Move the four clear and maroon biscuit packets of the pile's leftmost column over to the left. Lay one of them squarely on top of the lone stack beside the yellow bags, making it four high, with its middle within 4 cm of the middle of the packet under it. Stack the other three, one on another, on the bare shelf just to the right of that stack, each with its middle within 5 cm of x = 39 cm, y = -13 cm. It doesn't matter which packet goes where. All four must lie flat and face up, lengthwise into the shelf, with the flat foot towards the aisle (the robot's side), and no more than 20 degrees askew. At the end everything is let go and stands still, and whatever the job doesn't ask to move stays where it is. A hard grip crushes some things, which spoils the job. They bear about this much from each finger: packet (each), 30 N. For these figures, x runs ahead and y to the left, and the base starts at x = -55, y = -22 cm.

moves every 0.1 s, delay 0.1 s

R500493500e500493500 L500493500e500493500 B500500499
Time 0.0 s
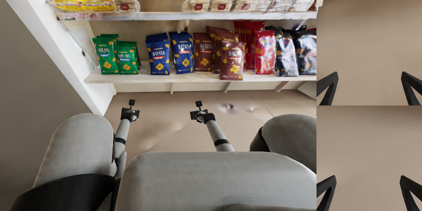C546 R583661379511569572598481502089e573604264 L441658383486566574597524497089e452603266

R499486500e500486500 L499486499e500486499
R499480500e500480500 L499481499e500480499
R499478500e500478500 L500478500e500478500
R499478499e500478500 L499478500e500478500
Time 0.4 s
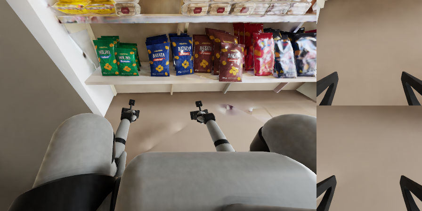C546 R583660380511569572598481503089e574603265 L441656383486566574597524497089e453602267

R499478499e500478499 L499478500e500478500
R499478500e500478500 L499478500e500478500
R499477501e500478500 L499478500e500478500
R499478500e500478500 L499478499e500478499
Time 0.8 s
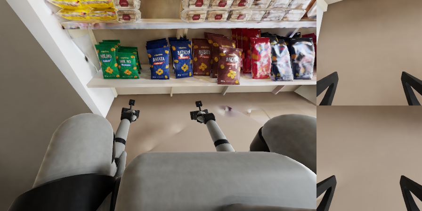C545 R582656381511569572598481503089e573599266 L440652383486566574597524498089e452598267

R499478500e499478500 L500478499e500478499
R499478500e499478500 L500478500e500477500
R499477500e500478500 L500477500e500477500
R499478500e500478500 L499477500e500478500
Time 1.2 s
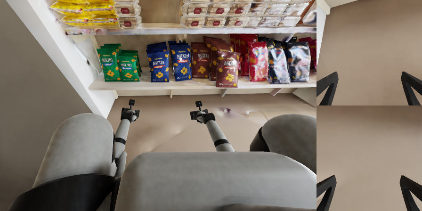C546 R584662381511569572598481503089e574605266 L442658385486566574597524497089e453604268

R500477500e500478500 L500478500e500478500
R500477500e500478500 L500478500e500478500
R500478500e500478500 L500478500e500477500
R499477500e500478500 L500478500e500477500
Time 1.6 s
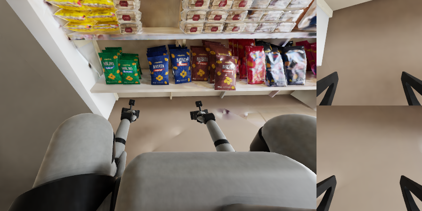C546 R580660383510569572598481504089e572604268 L438657384485566573597524498089e451603268

R499477500e500478500 L500477500e500478500
R500477500e500478500 L500477500e500478500
R500477501e500478500 L500478500e500478500
R499477500e500478500 L499478500e500478500
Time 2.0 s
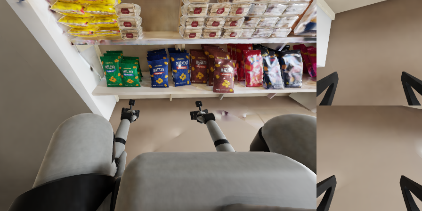C546 R583656379510569572598481504089e575600264 L441653381486566573597524498089e454599265

R499478500e500478500 L499478500e500478500
R500477500e500477500 L500478500e500477500
R499477500e500477500 L500478500e500477500
R499477500e500478500 L500477500e500478500
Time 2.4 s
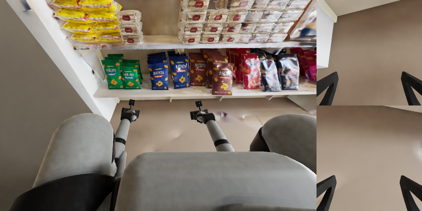C546 R585660380511569572598481503089e577603265 L443656383486566574597524498089e455602266

R499478500e500478500 L500478500e500478499
R499478500e500478500 L500478499e500478499
R499477500e500478500 L500478500e500478500
R499477500e500478500 L500478500e500478500
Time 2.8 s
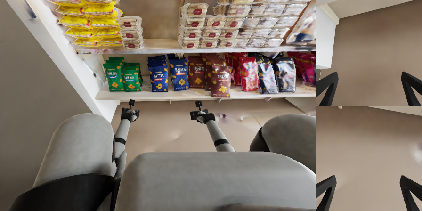C546 R580666379511569572598481502089e570609264 L438662383486566574597524497089e449608266

R499477501e500478500 L500478500e500478500
R499477501e500478500 L499478499e500478500
R499477500e500478500 L499478500e500477500
R499478500e500478500 L500477500e500477500
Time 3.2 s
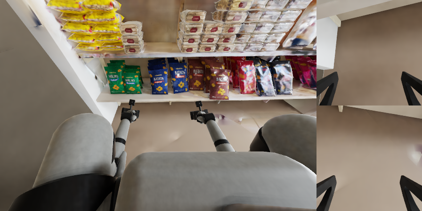C545 R585660383512569572598481502089e575603268 L443656388487566574597524496089e453602271

R499478500e500478500 L500477500e500477500
R499477500e500478500 L500478500e500478500
R500478500e500478500 L500478500e500478500
R499478500e500478500 L500478500e500478500
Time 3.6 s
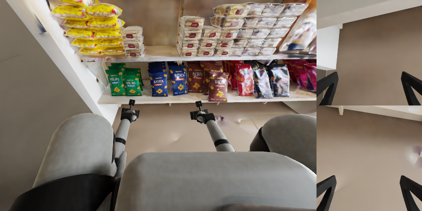C546 R584665378510569572598481504089e576608263 L442661381485566573597524498089e454607264

R499477500e500478500 L500478500e500477500
R499478500e500478500 L500478500e500477500
R499478500e500478500 L500477500e500478500
R499478500e500478500 L500477500e500478500
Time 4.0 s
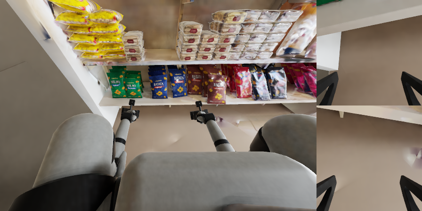C546 R585660376511569572598481502089e575603261 L443656380487566574597524497089e453602263

R499478500e499478500 L500478500e500478500
R499478500e499478500 L500478500e500478500
R499478500e500478500 L500478500e500478500
R500477500e500477500 L500478500e500478500
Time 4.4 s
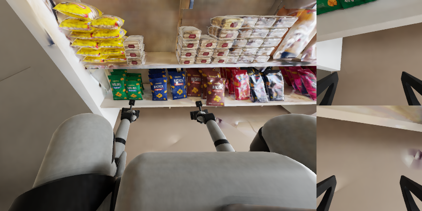C546 R584660382511569572598481503089e575603267 L442657385486566574597524497089e453602268

R500477500e500477500 L500478500e500477500
R499478500e500478500 L500477500e500477500
R499478500e500478500 L500477500e500478499
R500478499e500478500 L500478500e500478500
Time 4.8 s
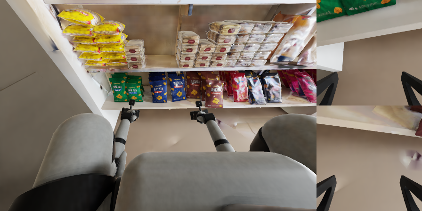C546 R583661383511569572598481503089e574604268 L441657386486566574597524497089e453603269

R500478499e500478499 L500478500e500478500
R499478500e500478500 L500478500e500478500
R499477501e500478500 L500478499e500478499
R499477500e500478500 L500478499e500478499
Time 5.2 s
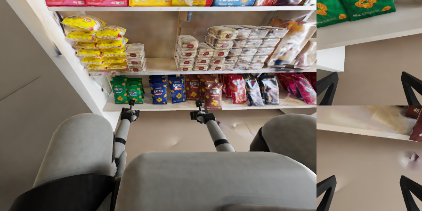C546 R583660382511569572598481503089e574603267 L441656385486566574597524497089e453602269

R499477500e500478500 L500478500e500477500
R499478500e500478500 L500477501e500477500
R499478500e500478500 L500477500e500478500
R499478500e500478500 L500478500e500478500
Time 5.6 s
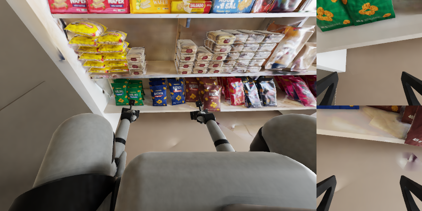C546 R584659378511569572598481503089e575602263 L442656382486566574597524497089e453602265

R499483500e500484500 L500484500e500484500
R499490500e500491500 L500491500e500490500
R499496500e499496500 L500496500e500496500
Re499497500 L500498500e500497500
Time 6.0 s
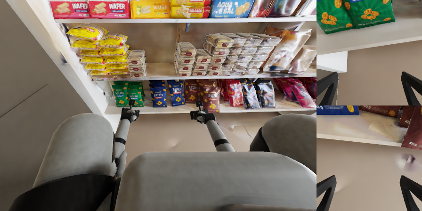C546 R584661381511568572598481503089e575605266 L442658384486566574597524497089e453604267

Re500498500 Le500498500
Re500498500 Le500498500
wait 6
B503504500
B506508500
B509512500
B511514500
B512515500
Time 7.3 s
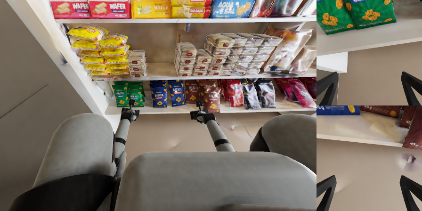C546 R584663380511569572598482503089e575606265 L442660383486566574597524497089e454605266

B512516500
B512516500
B512516500
B512516500
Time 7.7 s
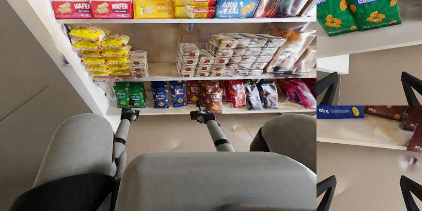C546 R582663380510569572598481503089e573607265 L440660382486566574597524498089e452606266

B512516500
B511515500
B511515500
B511515500
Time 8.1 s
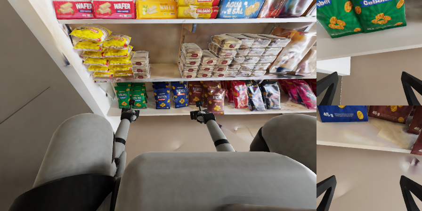C545 R586661381510569572598481503089e577605266 L444658383486566574597524498089e456604267

B512516500
B512516500
B512516500
B512516500
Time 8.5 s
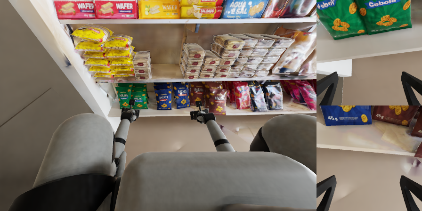C546 R585661382510569572598481504089e577605267 L443658385486566574597524498089e455604268

B512516500
B512516500
B512516500
B512515500
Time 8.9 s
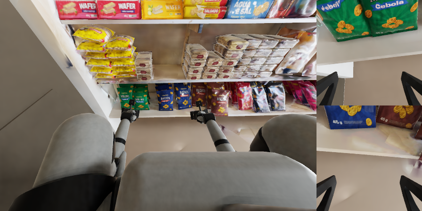C546 R585660384510569572598481504089e577604269 L443657386485566573597524498089e456603269

B511515500
B511515500
B511516500
B512516500
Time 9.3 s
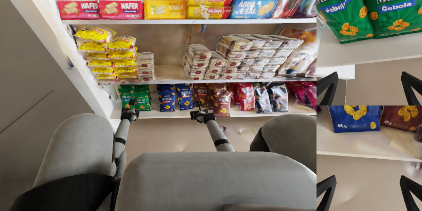C546 R582661384510569572598481504089e575605269 L440658386485566574597524498089e453604269

B512516500
B512516500
B512516500
B512515500
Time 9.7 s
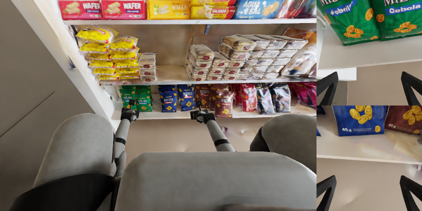C546 R581659379510569572598481504089e573603264 L439656381485566574597524498089e452602265

B509512500
B506508500
hold
hold
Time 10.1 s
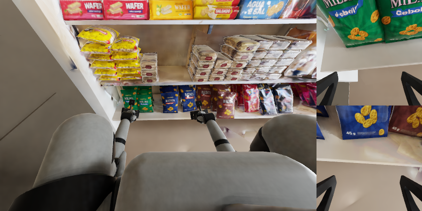C546 R585660383511569572598481503089e576603268 L443657386486566574597524497089e455602269

hold
hold
R500480501501495494500
R499460502502489489500
R500449503503486486500
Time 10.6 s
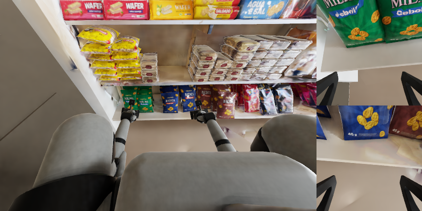C546 R584655383510568573597478507089e579603267 L444657386486566574597524497089e455602269

R503452502502487485500
R501453502502487484500
R500450504502486485500
R502449504502486485500
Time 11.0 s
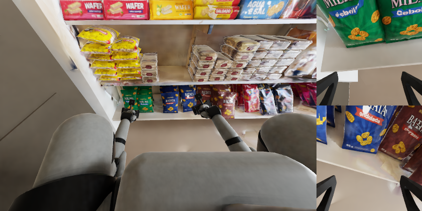C546 R584636384509563577588459522089e590597265 L444657386486566574597524497089e455602269

R503449504502486484500
R501450504502486484500
R501450504502487485500
R502449504502487485500
